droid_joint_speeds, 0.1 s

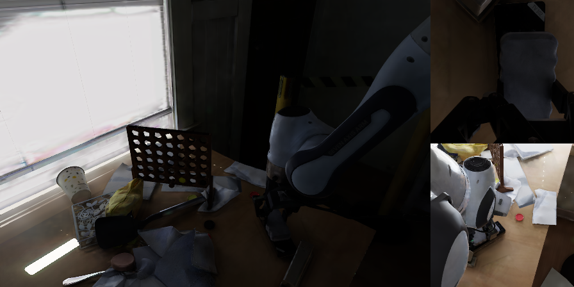R joints 5 25 1 -126 -2 151 46, 550 64 48, 0 0 -100, 60 80 0, 54. Camera 285 591 653, 58 -62 -53, -72 -69 1

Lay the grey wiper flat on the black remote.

[-0.04, 0.02, 0.01, -0.04, -0.01, 0.06, -0.02, 0.84]
